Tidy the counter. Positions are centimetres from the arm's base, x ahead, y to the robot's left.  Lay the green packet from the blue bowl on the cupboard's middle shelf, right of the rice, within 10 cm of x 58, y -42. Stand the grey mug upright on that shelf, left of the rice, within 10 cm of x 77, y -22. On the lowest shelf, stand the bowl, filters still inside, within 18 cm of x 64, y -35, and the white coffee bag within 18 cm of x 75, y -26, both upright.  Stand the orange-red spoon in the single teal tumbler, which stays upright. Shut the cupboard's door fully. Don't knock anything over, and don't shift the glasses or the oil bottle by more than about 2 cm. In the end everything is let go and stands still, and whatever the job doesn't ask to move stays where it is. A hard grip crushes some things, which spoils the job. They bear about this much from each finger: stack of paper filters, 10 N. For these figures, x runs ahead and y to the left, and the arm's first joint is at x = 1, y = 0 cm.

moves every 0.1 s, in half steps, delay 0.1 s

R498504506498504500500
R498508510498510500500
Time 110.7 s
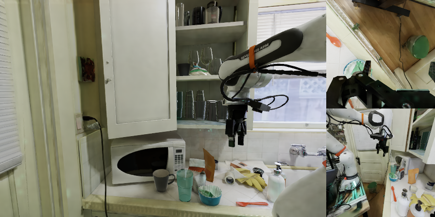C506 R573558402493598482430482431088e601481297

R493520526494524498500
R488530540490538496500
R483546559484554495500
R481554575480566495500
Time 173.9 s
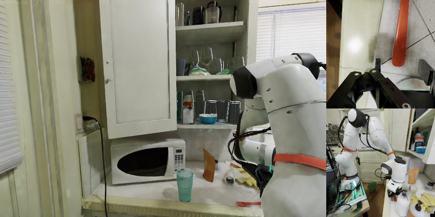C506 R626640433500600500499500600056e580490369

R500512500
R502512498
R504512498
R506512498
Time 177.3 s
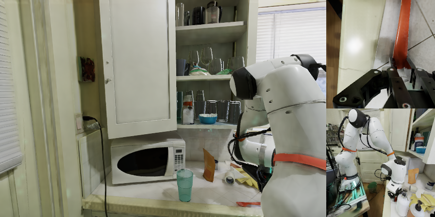C506 R626641433499600500498500600020e581491370

hold
R498488498
R498476496
R498448492
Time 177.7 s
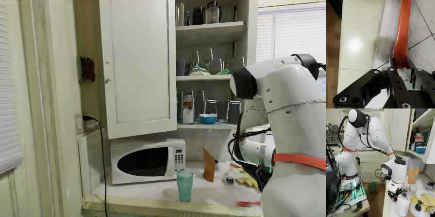C506 R626640433500600499498501600020e581490368

R497422488
R487388483502500500490
R477364479504500500490
R453352486506494496490
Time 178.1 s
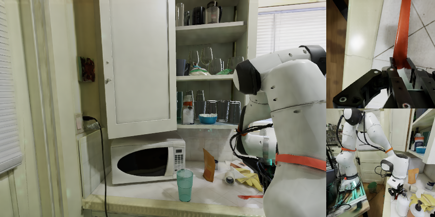C506 R628624433503600498497502600020e582483356

R430352495508490492490
R397362514511484486490
R377372531513478481490
R362380544513474477490
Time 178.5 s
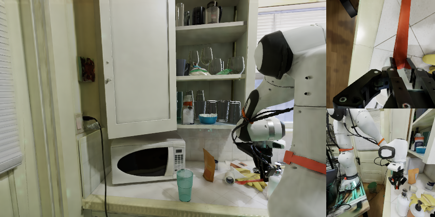C506 R619606435512599501491500600020e586477340

R358386552511472472490
R359390556511472470490
R365388560509472468490
R369388564511470466490
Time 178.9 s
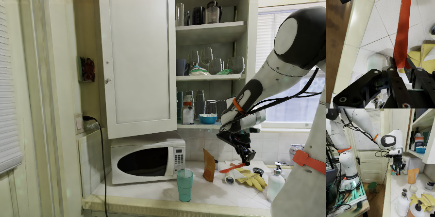C506 R599589442526596509477497597020e587475329

R367390564512468464490
R361394560516464461490
R355398556518462457490
R350408546524458453490
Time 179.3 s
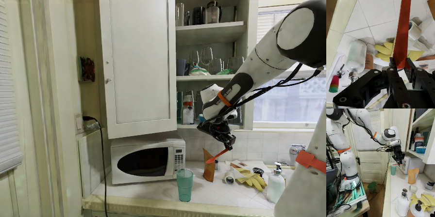C506 R578569452545586525458495591020e583475327

R346416537528456451490
R349432524532454451490
R353444514534452451490
R362456502536452454490
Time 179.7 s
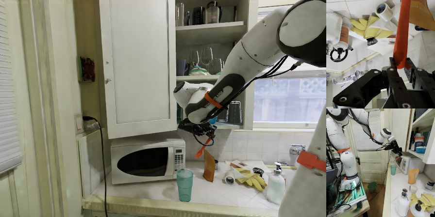C506 R557556456557565551438493578020e580475326

R366470490534452453490
R377484483532454457490
R385492479528456459490
R403500482522462465490
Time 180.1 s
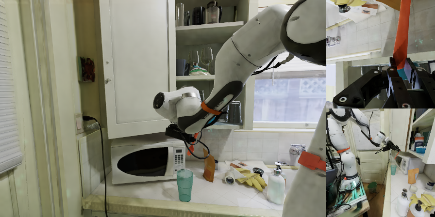C506 R541548456555539574422494562020e577475325

R417506482517468471490
R437516485509476478490
R450524488505482482490
R462530490499488488490
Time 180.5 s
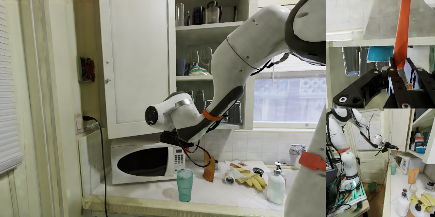C506 R534545455551526582415496553020e576475324

R470534491494492492490
R474536491492494494490
R476536491492494496490
R476536491492494496490
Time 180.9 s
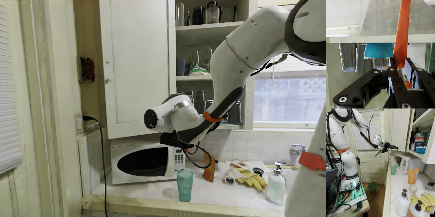C506 R534545455550525583415497553020e575475324

R476536491492494496490
R478534493492494496490
R486524497492496498490
R492514500494498498490
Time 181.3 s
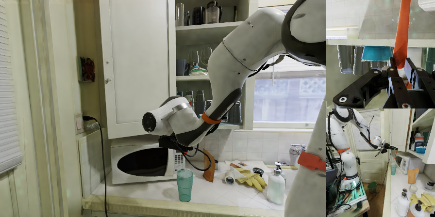C506 R531549453549525583414500551020e575475325

R498506502
hold
hold
hold
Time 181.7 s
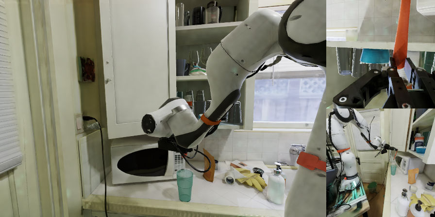C506 R531550453549526583414500550020e574475326

R502496502
R502496502
R502496500
R504498500
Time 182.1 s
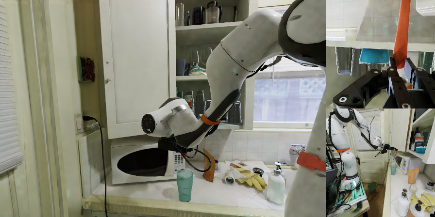C506 R531549454549526583414501550020e574475326

hold
hold
hold
hold
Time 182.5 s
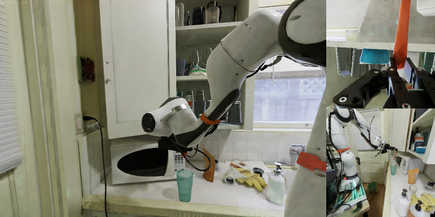C506 R531550454549527583414501551020e573475327

hold
R500510498
R500524498
R498556496
R498588494
R496614494
R494628496
R490632498506498500490
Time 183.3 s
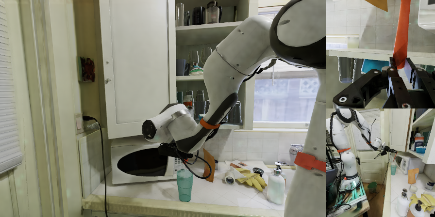C506 R532562452550529581414502552020e570476330

R488634499508496500490
R488634501510496500490
R488634501510496500490
R488626503510496500490
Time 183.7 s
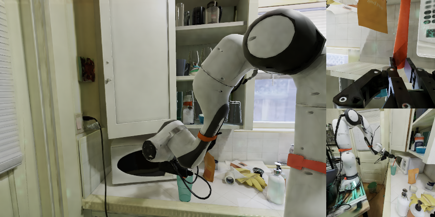C506 R532584451550531581414502552020e562479340

R488616503510496498490
R486592505510496498490
R484572507512496499490
R480550509512496499490
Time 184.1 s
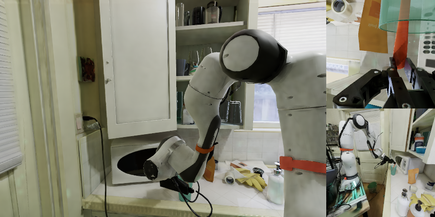C506 R533598450550531581414503552020e556483347

R480536509512496499490
R480520509512496499490
R482510509512496499490
R484502507512496499522
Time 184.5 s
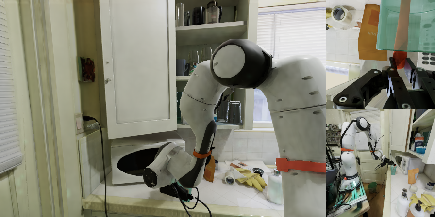C506 R532602451550531581415503552020e553485351

R486500507512496501522
R486498505512496501522
R486500505512496499514
R488502503510496498500
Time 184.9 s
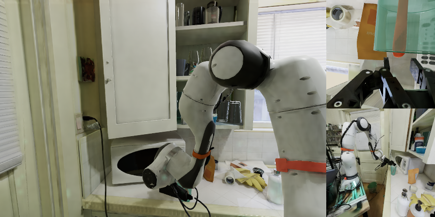C506 R531602451550529582414501552042e552486352

R490504502506496500500
R496502502
hold
R502496502
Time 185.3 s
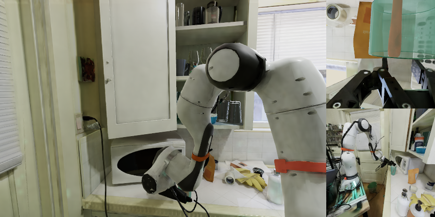C506 R530603452549526583414500550042e550487352

R502496500
R504498500
R504498500
R504498500
R504498500
R504498500
R504498500
R504498500
R500488492
R495480486
R479458469498498496460
R466440452496496492460
R435426435491490480461
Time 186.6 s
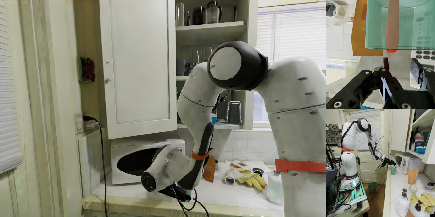C506 R526597451547525585412501548024e551485349

R413418424485486467471
R387410419480480453481
R371408418478476445491
R359408428477474439500
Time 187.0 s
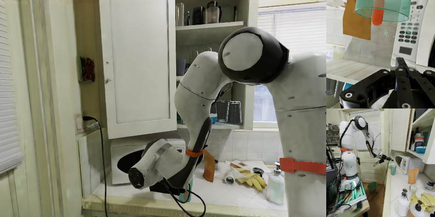C506 R511586442542523588410519538000e552483343

R351410436475474435500
R346416447475476433500
R342422457475478431500
R335432469475480429500
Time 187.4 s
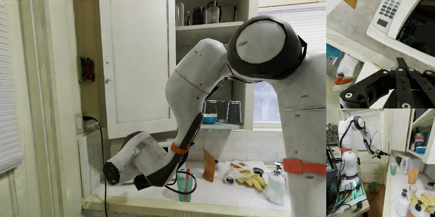C506 R488570435533519592416550520000e550482338

R329442477475482429500
R322456488477486427500
R318464498477488427500
R314468506479488427500
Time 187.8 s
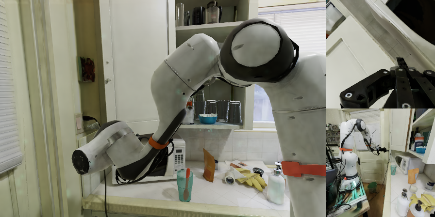C506 R464557432528516595437578505000e543486339

R309470510481486427500
R309468514483486429500
R313468514485486431500
R333476519487490439500
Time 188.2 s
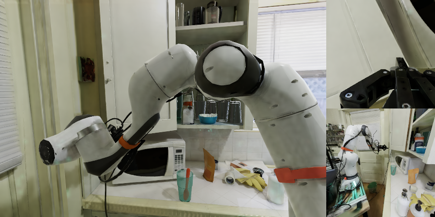C506 R439549434523515596468594494000e531495343

R353482524488492445500
R390494541490494458500
R419502557491496466500
R457512578495498478500
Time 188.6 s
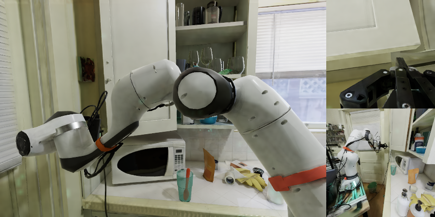C506 R422545440522514597492599488000e521506347

R480520593497498486500
R496526596496498492500
R504528594496498494500
R499524570
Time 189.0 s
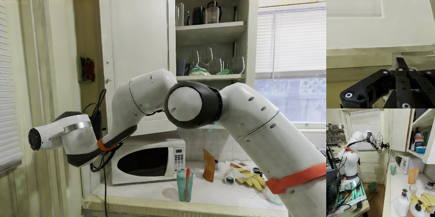C506 R424546453523514596496599487000e519510350

R492520548
R483516521
R478514505
R476514497
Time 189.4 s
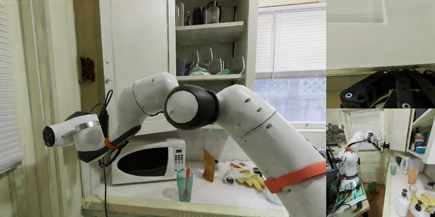C506 R426547459523514596496599486000e520512353

R476514497
R480512495
R484510495
R492504498
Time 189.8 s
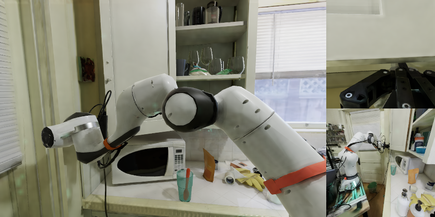C506 R424548459522515597497599486000e519513353

hold
R502496502
R504496502
R504498500
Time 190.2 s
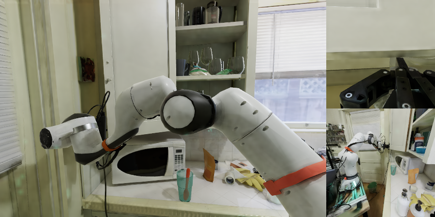C506 R423548459522514597497599486000e518514353

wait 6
R511502488
R517502479500504500500
R530502457498506500500
R547500436498508502500
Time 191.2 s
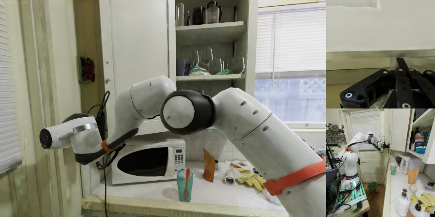C506 R423549458522514597498599486000e518513352

R560498418498510502500
R570496409496512504500
R576496407496514504500
R580498407496514506500
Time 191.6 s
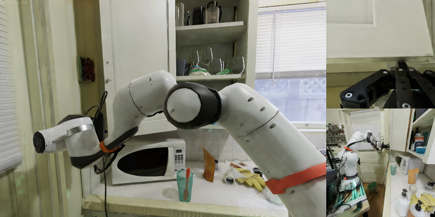C506 R428549447527515595498599485000e520507348

R590498404496516506500
R594500402496518506500
R607498392494522506500
R617498385494526506500
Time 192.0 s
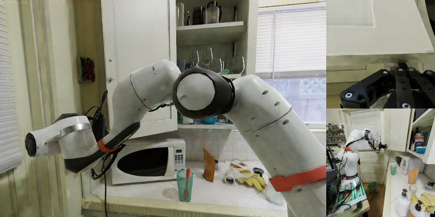C506 R438549434535517592496599484000e524501343

R627498383494530506500
R633496384494534506500
R639496390494538506500
R643496396494540508500
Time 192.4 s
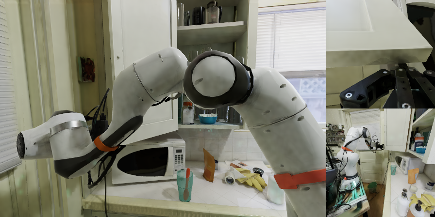C506 R454549419550521584491598481000e529495338

R644496404494540508500
R646494410494540510500
R652494418494540510500
R655494423493540512500
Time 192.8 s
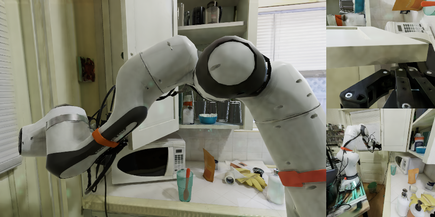C506 R469550408563525573485597479000e534490336

R661494435493534512500
R666494447493528512500
R676492466495522514500
R683494478495516514500
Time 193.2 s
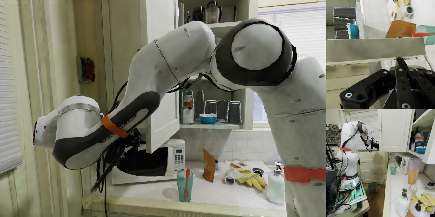C506 R488549401573531561478595477000e544484333

R692498502495512516500
R699500521495508516500
R700504547495504516500
R695506566493500512500
